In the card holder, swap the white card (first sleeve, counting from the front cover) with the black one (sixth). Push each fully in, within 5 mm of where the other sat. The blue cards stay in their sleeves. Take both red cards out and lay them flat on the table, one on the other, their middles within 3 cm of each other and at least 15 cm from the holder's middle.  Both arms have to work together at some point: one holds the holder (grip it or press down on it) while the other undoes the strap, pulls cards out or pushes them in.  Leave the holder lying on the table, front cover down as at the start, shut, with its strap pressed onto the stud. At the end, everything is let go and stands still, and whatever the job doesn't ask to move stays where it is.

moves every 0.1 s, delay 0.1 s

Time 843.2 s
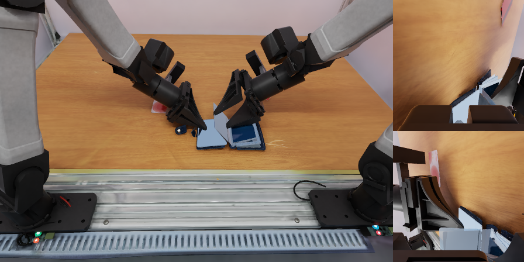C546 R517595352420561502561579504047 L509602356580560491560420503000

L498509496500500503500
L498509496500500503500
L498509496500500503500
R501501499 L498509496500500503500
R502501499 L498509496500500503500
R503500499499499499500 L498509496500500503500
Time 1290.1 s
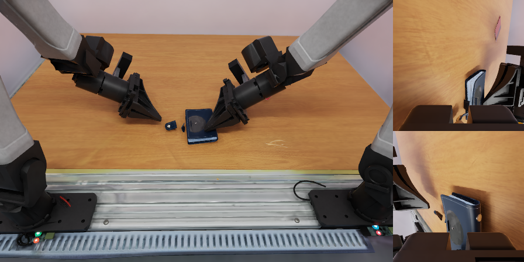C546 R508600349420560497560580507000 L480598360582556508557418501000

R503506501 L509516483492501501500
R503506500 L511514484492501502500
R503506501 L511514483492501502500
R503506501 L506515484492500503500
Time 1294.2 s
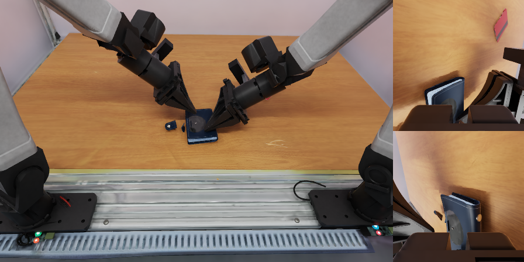C546 R508600349420560497560580507000 L502591359570571505571430506000

R503506500 L498510494497500503500
R503506500 L497506495
R503506501 L497504496
R503506501 L498503497
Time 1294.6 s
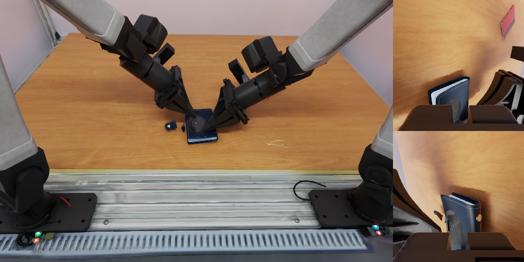C546 R508600349420560497560580507000 L502594358568573503573432507000

R503506500 L499502498
R503506500
R503506500
R503506501
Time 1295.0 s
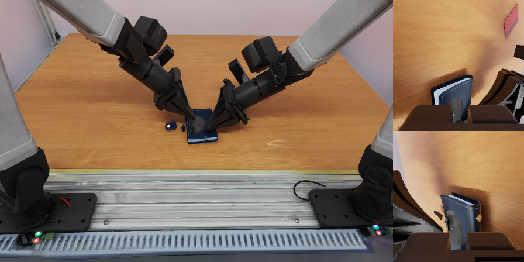C546 R508600349420560497560580507000 L501595358567574502573433508000

R503506501
R503506501 L492497499500500497500
R503506500 L483495499501500495500
R503506501 L477491498501501492500
R503506500 L475482503504501489500
R503506500 L478481504507502488500
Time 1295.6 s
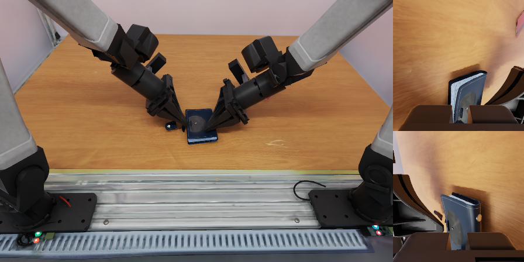C546 R508600349420560497560580507000 L495597355568573500573432513000

R503506500 L479484503507503487500
R503506501 L479490501507504488500
R503506500 L479492502507504488500
R503506501 L479492503508504488500
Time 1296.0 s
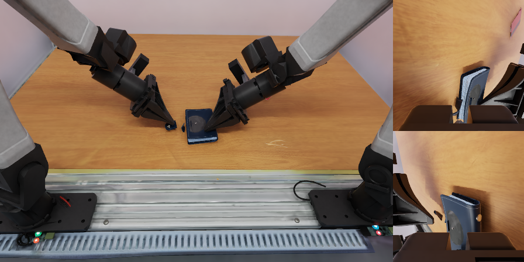C546 R508600349420560497560580507000 L487597355574567501567427514000

R503506501 L479493503508504488500
R503506500 L485500503508504490500
R503506501 L492507501506504492500
R503506500 L496512500505503494500
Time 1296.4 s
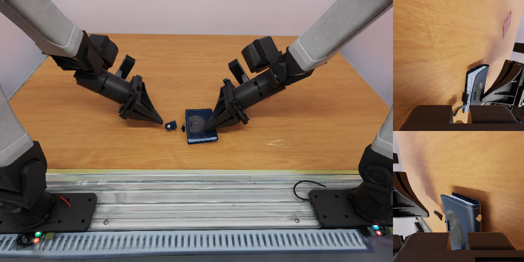C546 R508600349420560497560580507000 L481597355579561502560421511000

R503506500 L497512501504502495500
R503506500 L497506503504501496500
R503506500 L499502504503501496500
R503506500 L501500505504501496500
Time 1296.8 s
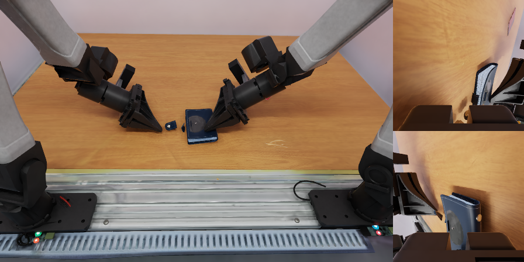C546 R508600349420560497560580507000 L480602354581559502558419510000

R503506501 L501499505504501497500
R503506500 L501498504503501497500
R503506501 L503497504503501498500
R503506500 L505497504503501498500
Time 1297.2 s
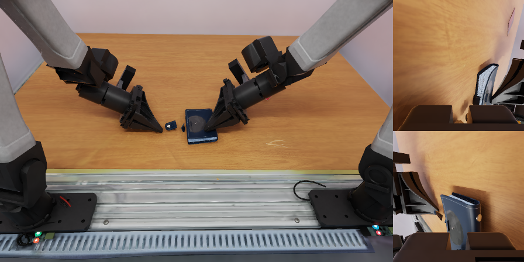C546 R508600349420560497560580507000 L481603354582558502558419509000

R503506501 L507497505503500498500
R503506500 L508497504
R503506500 L509497503
R503506501 L508498503
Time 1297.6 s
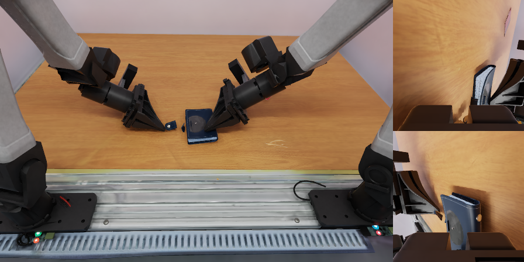C546 R508600349420560497560580507000 L482602355582557503557418506000

R503506501 L508498503
R503506501 L508498503
R503506500 L506498503
R503506501 L503498504
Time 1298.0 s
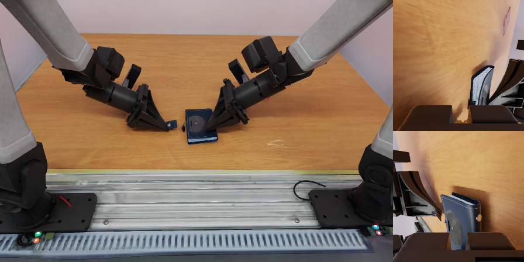C546 R508600349420560497560580507000 L485602355582557503556418506000

R503506501 L501499504
R503506501 L501499504
R503506500 L501498504
R503506501 L501498504
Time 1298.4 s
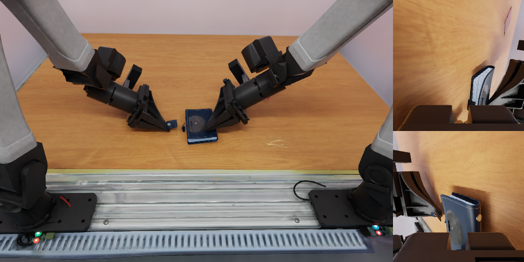C546 R508600349420560497560580507000 L485602355582557502556418507000

R503506500 L501498503
R503506500 L501499503
R503506501 L500499502
R503506501 L500499502
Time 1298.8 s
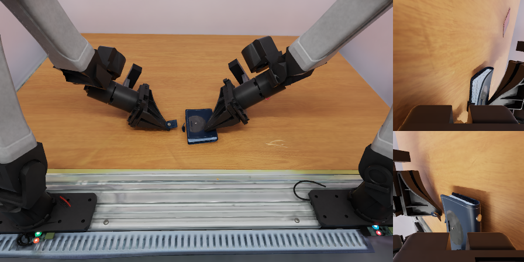C546 R508600349420560497560580507000 L485602356582557503556418507000

R503506500
R503506501
R503506500
R503506501
R503506501
R503506501
R503506501
R503506500
R503506501 L501497502
R503506500 L502495502
R503506501 L503493502500500501500
R503506500 L504491503
R503506501 L506489503501500502500
R503506501 L508487503
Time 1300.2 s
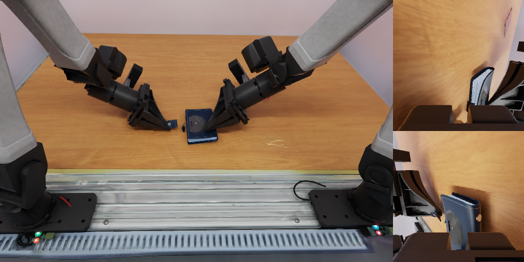C546 R508600349420560497560580507000 L485602356582558502557418508000

R503506500 L509486504503500501500
R503506500 L509486504
R503506501 L509486503502500503500
R503506501 L509486503501499504500
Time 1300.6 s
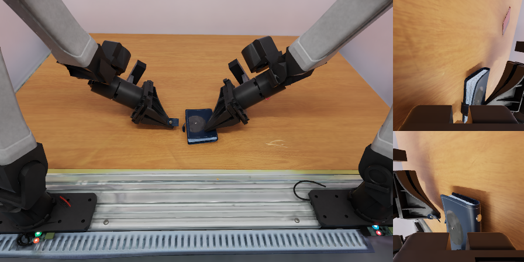C546 R508600349420560497560580507000 L488600356581559502559419508000

R503506500 L510486504502499504500
R503506500 L511487504502499504500
R503506500 L513486505503500504500
R503506501 L516485505503501503500
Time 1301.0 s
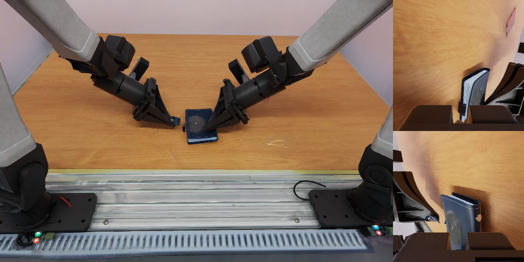C546 R508600349420560497560580507000 L489599356577564502564424510000

R503506501 L518484505503501502500
R503506500 L514485504502500503500
R503506500 L506489503501499503500
R503506500 L504491503
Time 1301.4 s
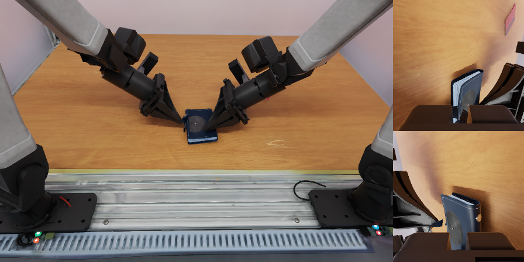C546 R509600349420560497560580507000 L493597356574567501567426508000

R503506500 L502491504503499500500
R503506500 L502492503
R503506500 L502491502
R503506500 L502491502
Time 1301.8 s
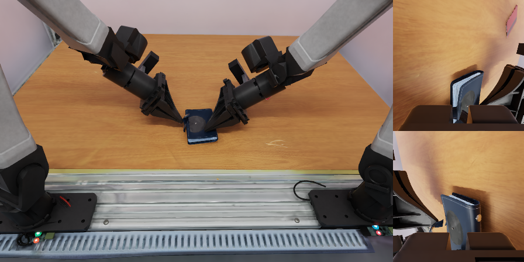C546 R508600349420560497560580507000 L493596357573568501568427509000

R503506500 L502493501
R503506500 L501496500
R503506500
R503506500
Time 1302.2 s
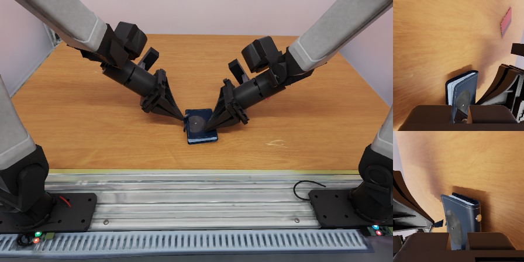C546 R509600349420560497560580506000 L494595357574567503567426507000

R503506500
R503506500
R503506500
R503506500
R503506500
R503506500 L503500501500500502500
R503506500 L506500501500500503500
R503506500 L508499502500500504500
R503506500 L508500502500500504500
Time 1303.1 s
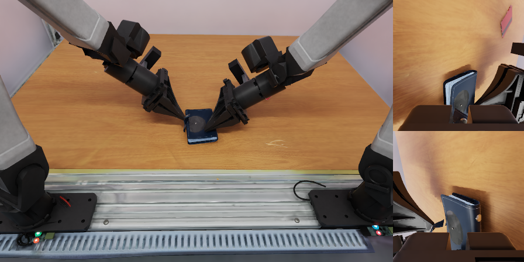C546 R509600349420560497560580506000 L495594357572569502569428507000

R503506500 L507502502500499504500
R503506500 L507503502499499504500
R503506500 L508503502499499503500
R503506500 L509503502499500503500
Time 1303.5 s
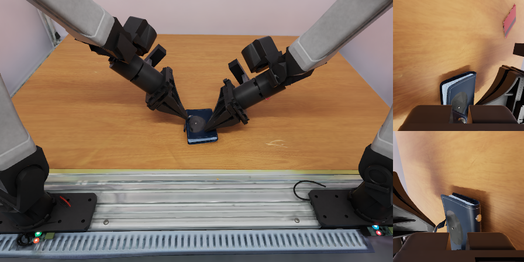C546 R509600349420560497560580506000 L497594357569573503572431507000

R503506500 L509504502
R503506500 L510504502
R503506500 L510504502
R503506500 L511504502
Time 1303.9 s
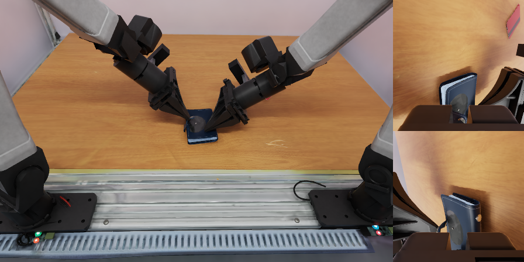C546 R509600349420560497560580506000 L498595357566575503575434507000

R503506500 L511505502
R503506500 L510506502
R503506500 L510506501
R503506500 L507509500
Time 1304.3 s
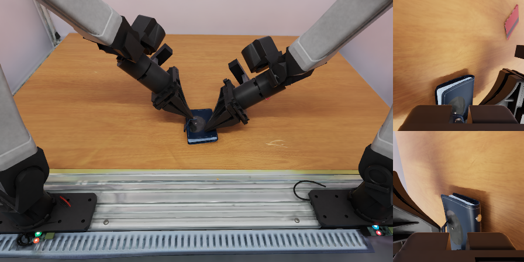C546 R509600349420560497560580506000 L500595358566575504574433506000

R503506500 L506511500
R503506500 L505512500
R503506500 L503514499497500499500
R503506500 L503515499497500500500
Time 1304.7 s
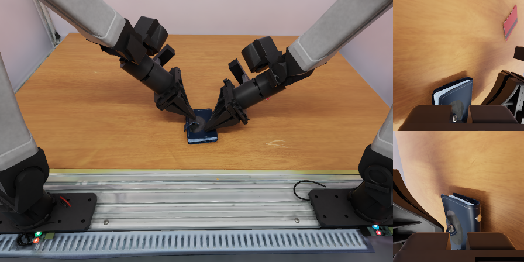C546 R509600349420560497560580506000 L502595359567574504574433506000

R503506500 L502517497496500500500
R503506500 L501519496496501501500
R503506500 L500516496496501501500
R503506500 L499514495496501501500
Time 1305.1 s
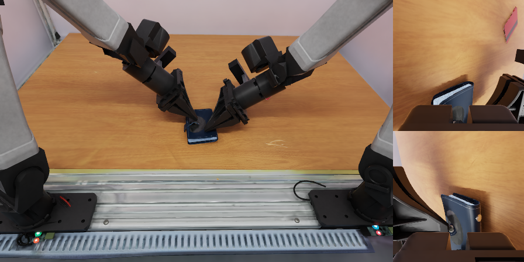C546 R509600349420560497560580506000 L502597360568573505573432506000

R503506500 L499512496497501500500
R503506500 L499512496497501500500
R503506500 L499512495496501501500
R503506500 L499512495496501501500
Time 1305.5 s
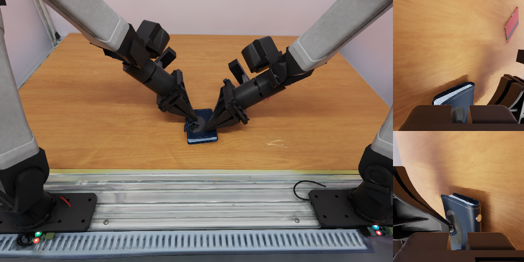C546 R509600349420560497560580506000 L503597360568573505573432506000

R503506500 L499511495497500501500
R503506500 L499511495497500501500
R503506500 L499511495497500502500
R503506500 L499511495
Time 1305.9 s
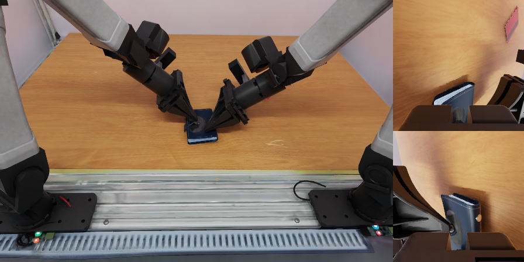C546 R509600349420560497560580506000 L503597360568573504573431506000

R503506500 L499511495
R503506500 L499511495
R503506500 L499511495
R503506500 L499511495
R503506500 L499511495
R503506500 L499508496
R503506500 L499505497
R503506500 L500502499
R503506500 L500499500
R503506500 L500497500
R503506500 L499496501
R503506500 L498494501
